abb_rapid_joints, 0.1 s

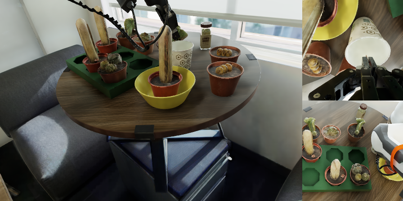R joints -13 20 2 -102 -15 141 30, 710 -160 155, 30 -21 -93, 53 85 -2, 6. Camera 229 -578 379, 52 62 -59, 71 -70 -11
MoveAbsJ [-12.9,19.6,2.1,-102.0,-14.9,141.1,30.3], vmax, fine, tool0;
g_MoveTo 5.9;

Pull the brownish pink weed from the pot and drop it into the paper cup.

MoveAbsJ [-14.3,23.5,3.3,-98.1,-12.1,140.9,26.5], vmax, fine, tool0;
g_MoveTo 0.0;
